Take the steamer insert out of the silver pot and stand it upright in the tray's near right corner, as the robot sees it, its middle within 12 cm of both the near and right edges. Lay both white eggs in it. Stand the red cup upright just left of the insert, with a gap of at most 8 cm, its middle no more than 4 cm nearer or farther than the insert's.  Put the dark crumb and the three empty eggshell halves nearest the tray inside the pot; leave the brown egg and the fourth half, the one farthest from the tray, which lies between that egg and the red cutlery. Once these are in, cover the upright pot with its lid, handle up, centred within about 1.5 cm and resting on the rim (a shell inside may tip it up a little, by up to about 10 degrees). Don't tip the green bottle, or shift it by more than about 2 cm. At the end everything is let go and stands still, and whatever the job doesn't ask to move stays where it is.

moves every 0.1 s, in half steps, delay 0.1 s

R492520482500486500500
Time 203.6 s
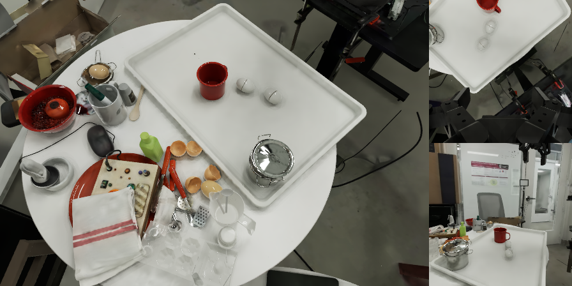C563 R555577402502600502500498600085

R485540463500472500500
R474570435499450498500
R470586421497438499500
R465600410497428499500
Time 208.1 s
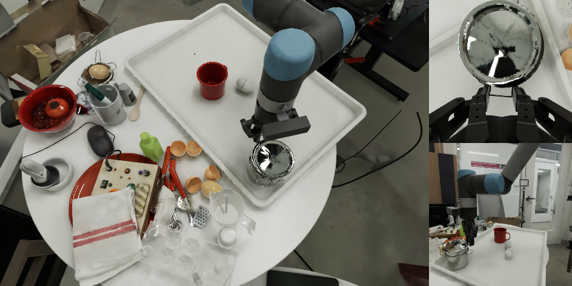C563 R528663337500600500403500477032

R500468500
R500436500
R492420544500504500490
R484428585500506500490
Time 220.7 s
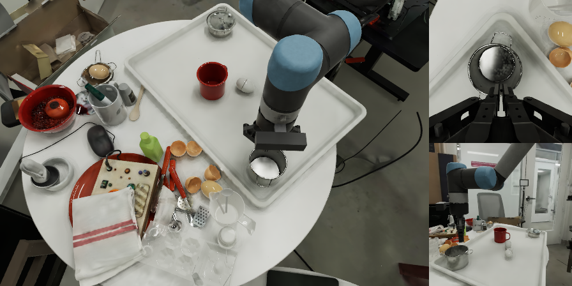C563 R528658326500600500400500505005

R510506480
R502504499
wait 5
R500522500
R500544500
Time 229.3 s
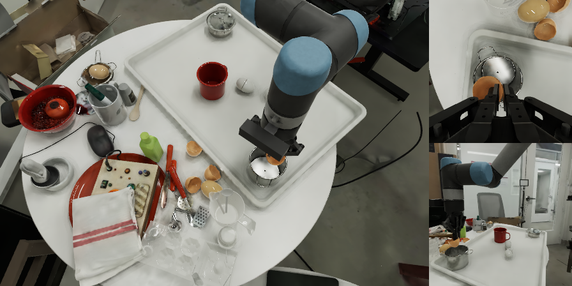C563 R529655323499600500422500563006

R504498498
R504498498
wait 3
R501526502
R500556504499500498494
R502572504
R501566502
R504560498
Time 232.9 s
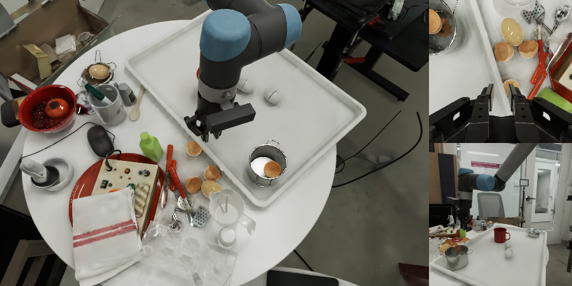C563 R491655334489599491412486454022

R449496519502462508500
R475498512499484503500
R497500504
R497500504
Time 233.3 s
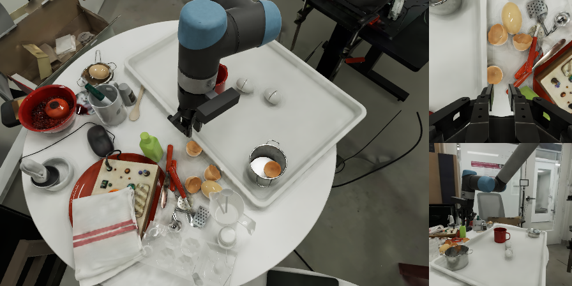C563 R483654337487599489426483435022

R497498504
R498498505
R497498504
hold
hold
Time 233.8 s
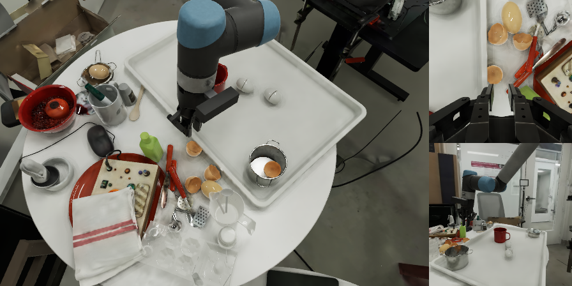C563 R483654338487599488426483435022

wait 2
R504532500498500514500
R509566500494500529500
R503590496493500528500
R492586493496500515500
R486574489
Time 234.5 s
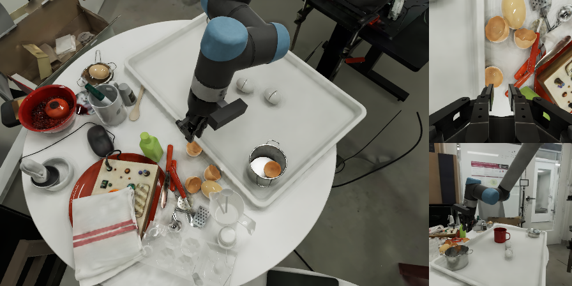C563 R483664338474595485429471436022

R489566490
R490550489
R491540491
R497524493
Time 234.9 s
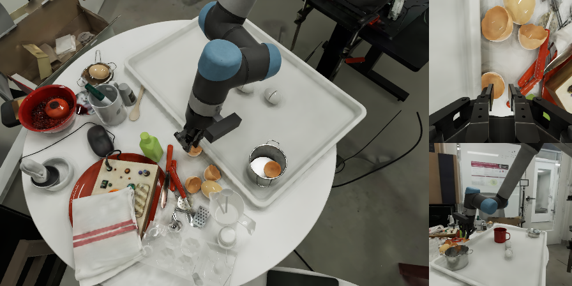C563 R480674336473595485429470436022

R500514496
R503506496
R503506496
R503506496
R502504499
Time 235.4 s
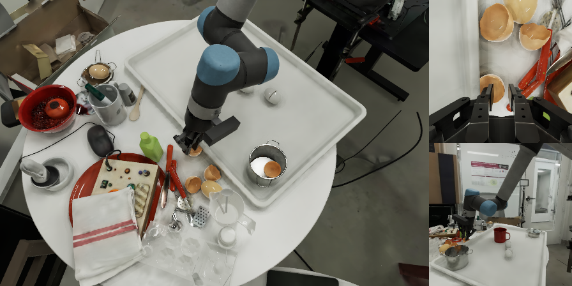C563 R479676336473595485429470436022

hold
hold
R502500499500500500478
R500498500500500500478
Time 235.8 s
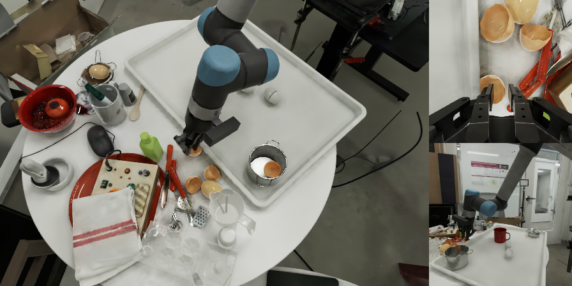C563 R480677336473595485429470436022

R500498500500500500479
R500498500500500500493
R500498500500500500495
R500498500500500500495
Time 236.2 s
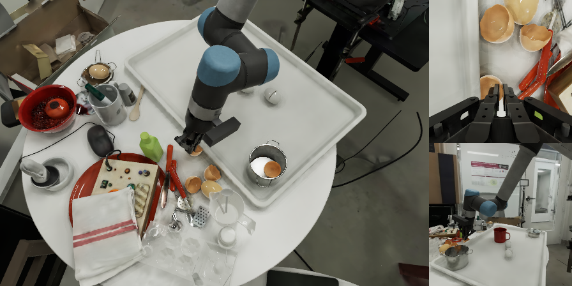C563 R480677336473595485429470436006

R494496496500500500495
R489494492
R489482490
R492472493
R496452495
R497438495
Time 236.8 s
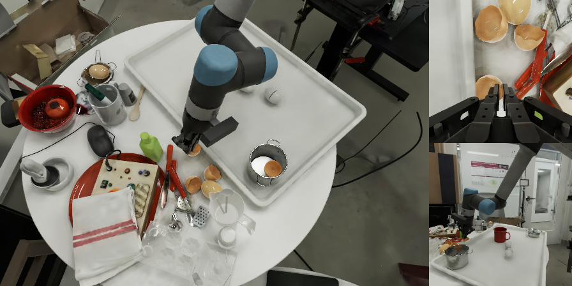C563 R478674335474595486429471436006

R512426492503492501495
R524422489506484499495
R551426483512468497495
R569436479515460495495
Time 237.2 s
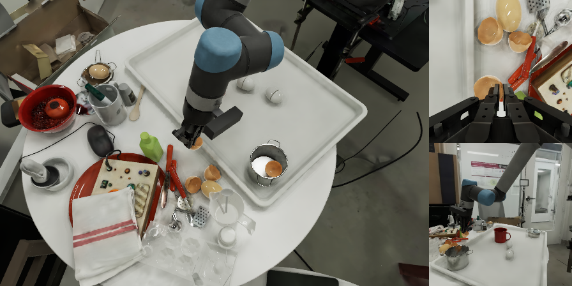C563 R481663333475596487433473431006

R595450471519446493495
R606458468520438491495
R623468465521428488495
R633474462522422485495
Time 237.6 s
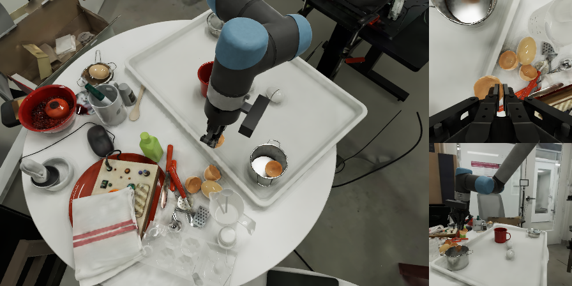C563 R498654329484598491459485410006

R634484462519422484495
R631490463517422483495
R601506471511440486495
R579518476508452489495
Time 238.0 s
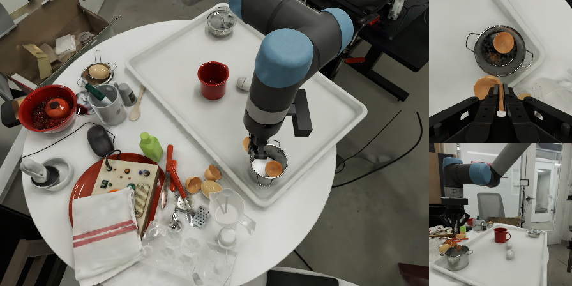C563 R518652323495600498499498400006

R538516487502478495495
R518506492501490497495
hold
hold
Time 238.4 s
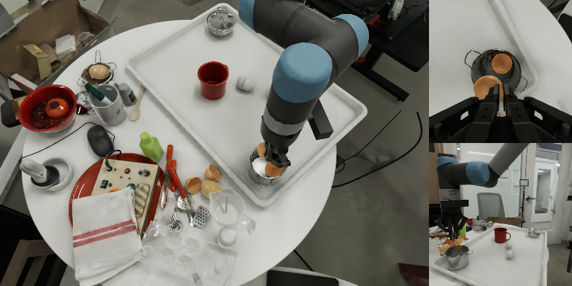C563 R528655320500600500519501402006

hold
hold
R501526502
R500552504
R501566506
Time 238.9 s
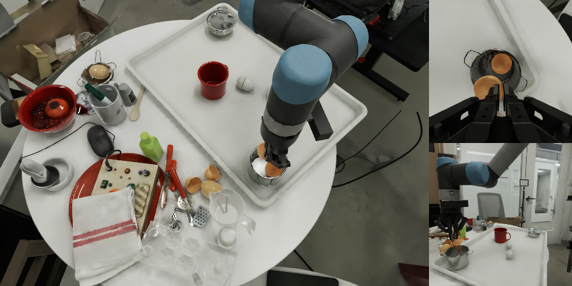C563 R528657320500600501519501402006

R499560507
R496554506
R493552508
R493544508
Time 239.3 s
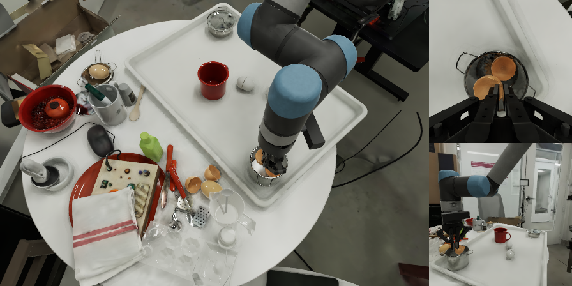C563 R528667321500600501520501402006

R493536508
R495520504
R495510504
R497502504
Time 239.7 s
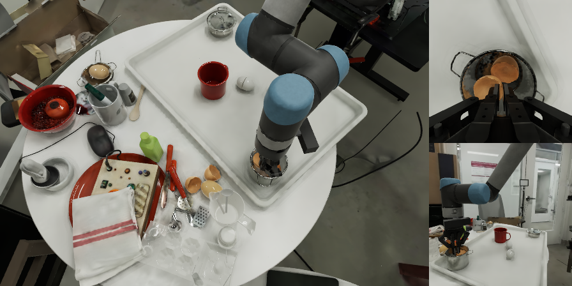C563 R528672321500600501520501402006

R497502504
hold
hold
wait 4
R500500500500500500517
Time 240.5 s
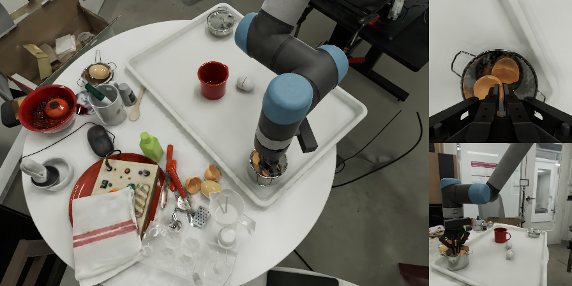C563 R527672322500600501519501402006

R500500500500500500517
R500472500500500500517
R500442500500500500506
R478422504485524507500
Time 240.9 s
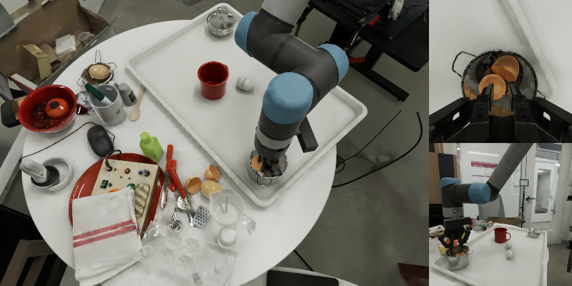C563 R527670322500600501519501402022

R454422510474550514500
R429444518457578518500
R423462518452586516500
R419480520442588509500
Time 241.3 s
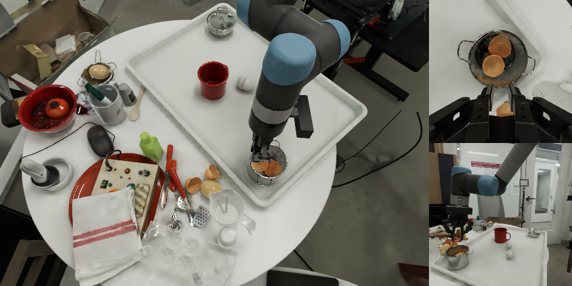C563 R519660324490598485488484402022

R419482520440586504500
R422488521439580497500
R427492519442574494500
R455496512463544495500
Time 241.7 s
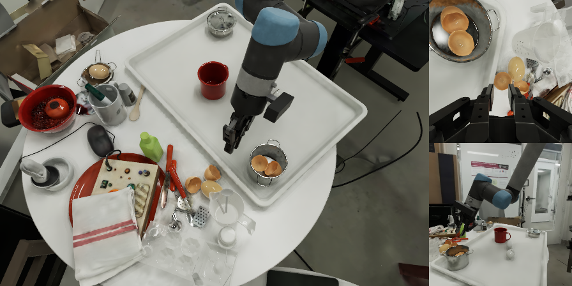C563 R505657328474588460444452433022

R480498505483520497500
hold
hold
hold
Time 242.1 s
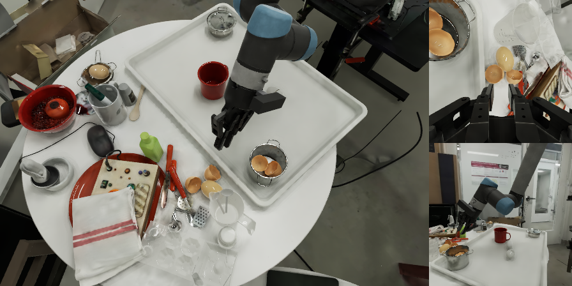C563 R501657329469583454434446447022

hold
R491528485
R483556468
R476574458
R476570458
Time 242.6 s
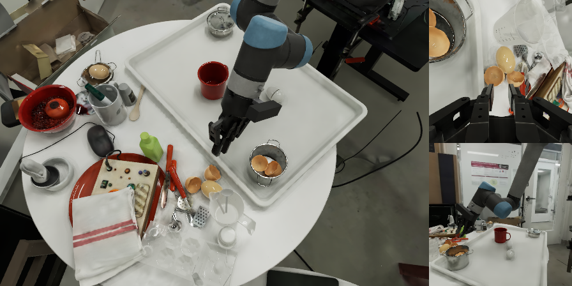C563 R499663326469583454434446448022

R479560464
R483552468
R489540476
R493532479
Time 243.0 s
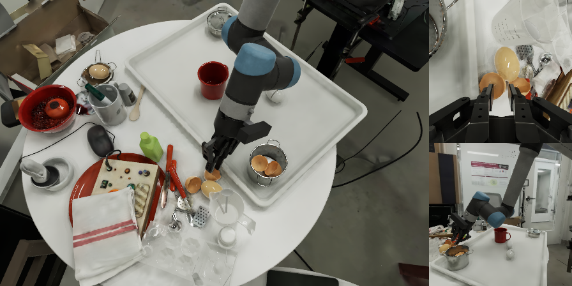C563 R495673320469583454434446448022

R496518486
R500508491
hold
hold
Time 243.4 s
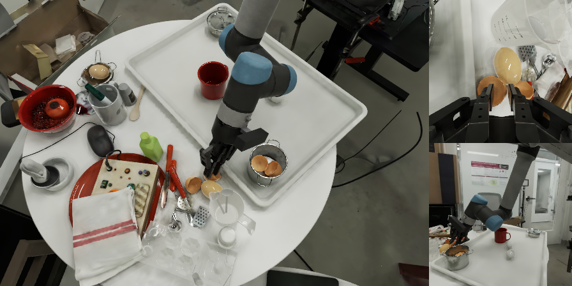C563 R494677318469583454434446448022

hold
hold
R500498500500500500478
R500496500500500500478
R500496500500500500480
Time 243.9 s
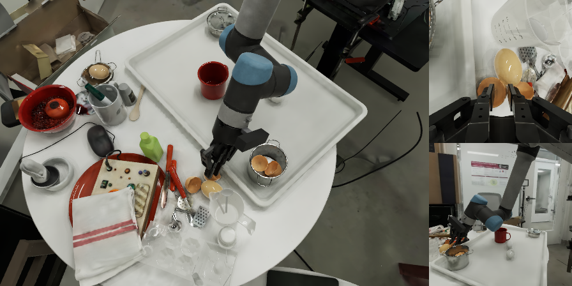C563 R494677318469583454434446448014

R500496500500500500493
R500496500500500500493
R500496500500500500493
hold
R500466500
R500434500
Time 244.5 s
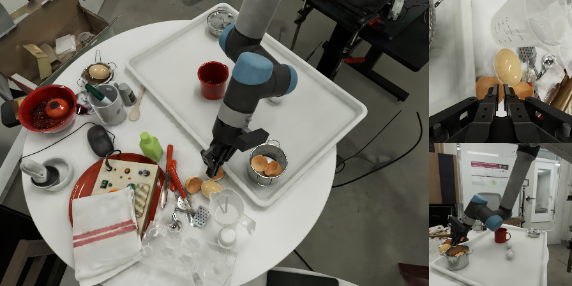C563 R494676318469583454434446448007

R516390501503508492493
R534372502508516483493
R580388507520540462493
R612418509531558448493
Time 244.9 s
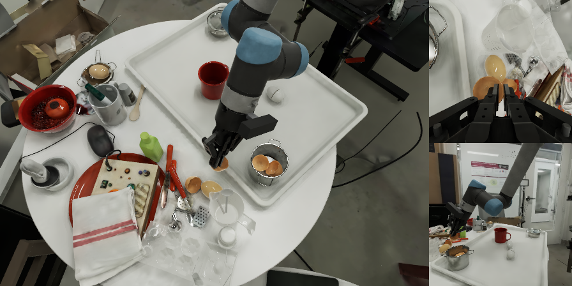C563 R498658318472587459427453451007

R637460509539576442493
R634480508544578448493
R609512507538564463493
R581526504530546475493
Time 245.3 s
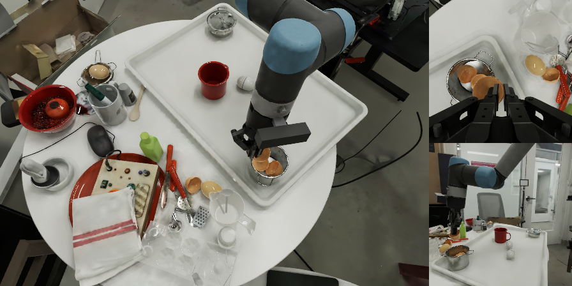C563 R519651320490599486403487478007

R538524502515522489493
R515512500506510495493
hold
hold
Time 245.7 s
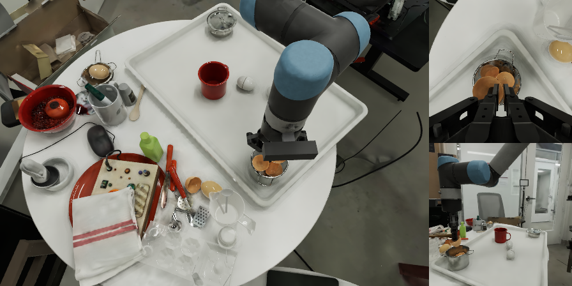C563 R529654321500600500400500498007

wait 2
R500528500
R501554502
R501568502
R503564501
R506548499
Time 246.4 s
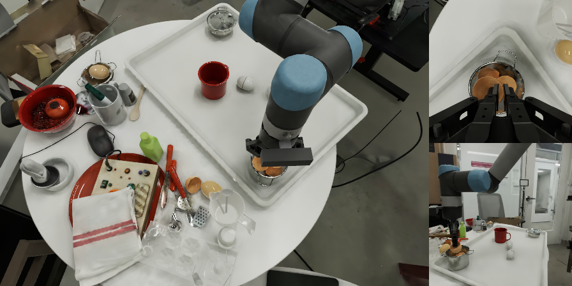C563 R529663321500600500400500498007

R508538498
R508520498
R505512497
R504504498
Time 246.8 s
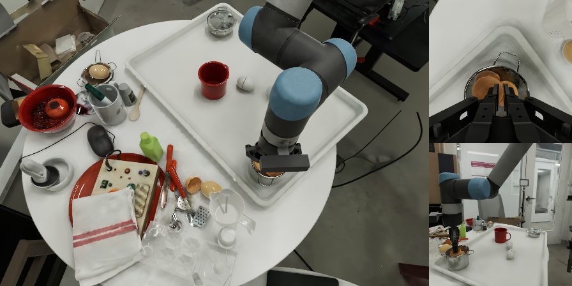C563 R530668321500600500400500498007

R504504498
R504502500
R504502500
hold
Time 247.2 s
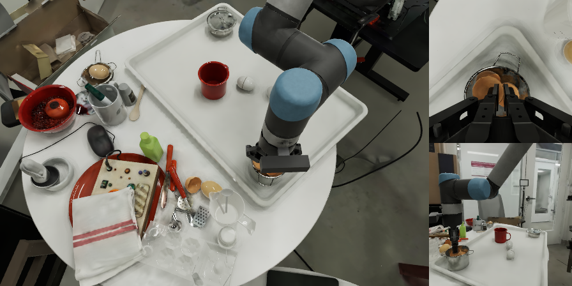C563 R530668321500600500400500498007

hold
hold
R500500500500500500515
R500500500500500500515
R499472503500498500515
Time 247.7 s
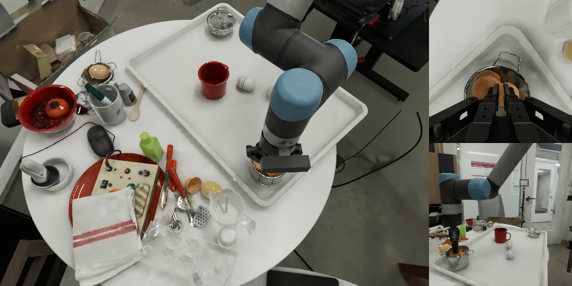C563 R530669321500600500400500498012

R499444507500498500506
R490432553500492500500
R479442598498488501500
R469460638498484501500
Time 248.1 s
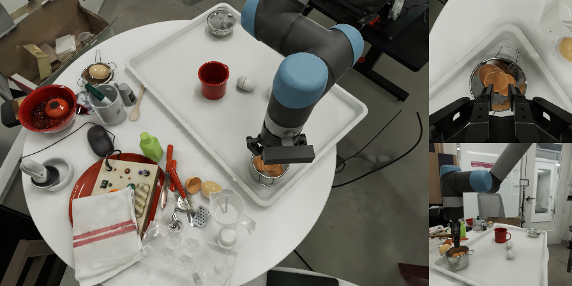C563 R530662323500600500400500496022

R467470643498484501500
R467482648500482500500
R466486646501482502500
R466488646499482503500
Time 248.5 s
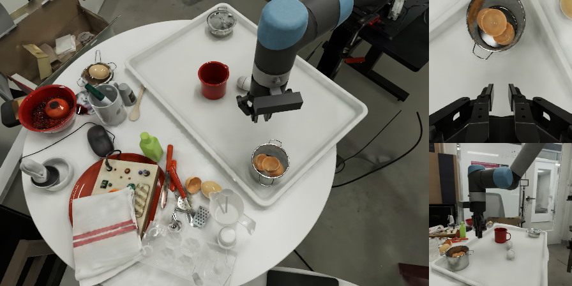C563 R525657351501600500401501484022

R466488648499482503500
R467488648498482501500
R467488648500482500500
R467488648500482500500
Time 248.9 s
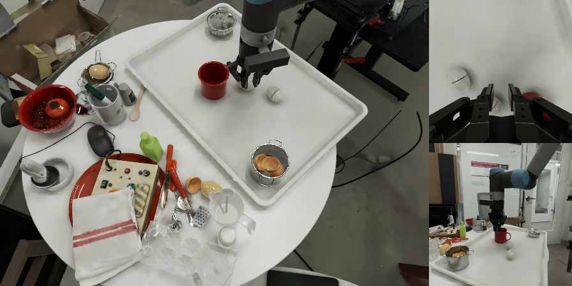C563 R520656377500600500404500473022

R467488648501482502500
R467488648501482502500
R468488649501482502500
R468488649500482500500
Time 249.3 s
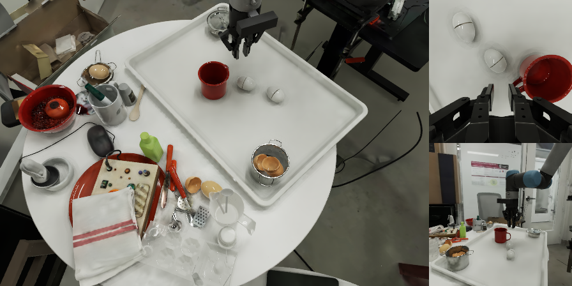C563 R515654403501600500408501462022

R468490649498482501500
R468490649499482503500
R470490649501482502500
R474490642501484502500
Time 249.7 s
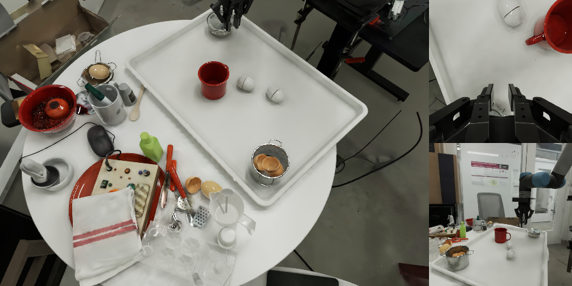C563 R510653426501600499412500453022

R473490636500484500500
R478490614500486500500
R481492593500488500500
R491496553
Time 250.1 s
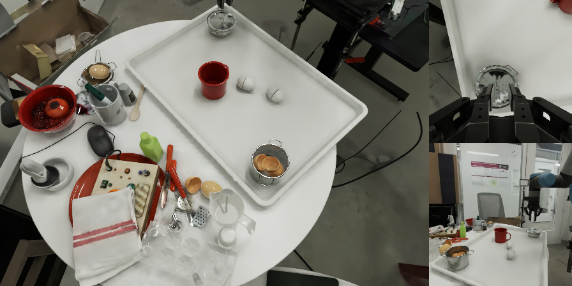C563 R505652451500600500418500443022

R494496525
R498498505
R497498504
R499498503
R499498503
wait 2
R499524503500500500508
R498550505501500502508
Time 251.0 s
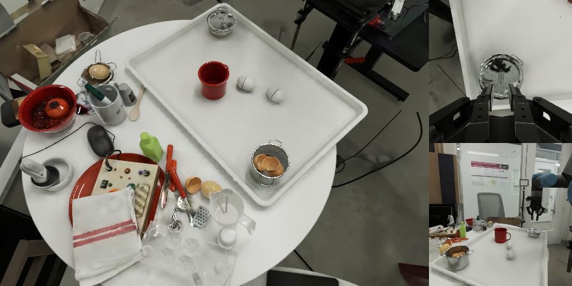C563 R504652456500600499419500442022

R497570504500500500507
R499570503
R500562500
R503554501
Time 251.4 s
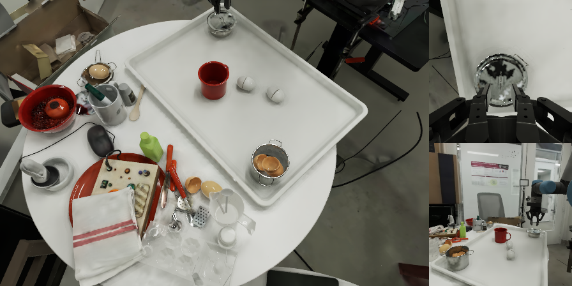C563 R503663457500600500419500442030

R502540499
R502532499
R502518499
R502508499
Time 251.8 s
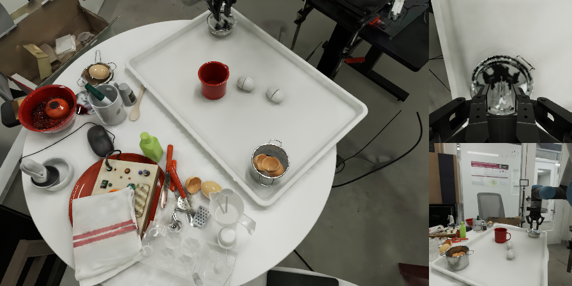C563 R504669457500600500419500442030

hold
hold
R502502499500500500470
R502500499500500500470
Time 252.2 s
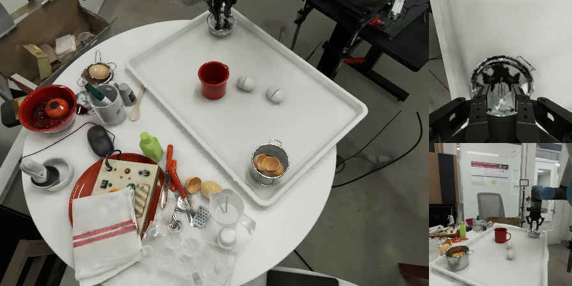C563 R504670457500600500419500442029

R502500499500500500472
R500500500500500500486
hold
hold
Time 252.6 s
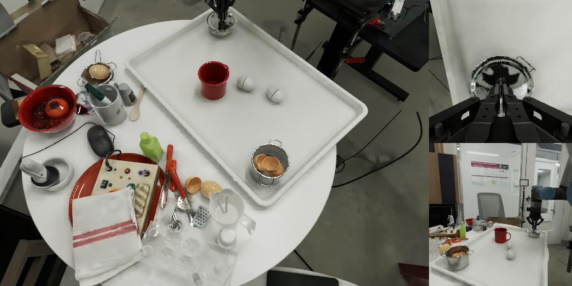C563 R504670457500600500419500442004

R501470497
R500440496
R507408464
R512400431
R520422387
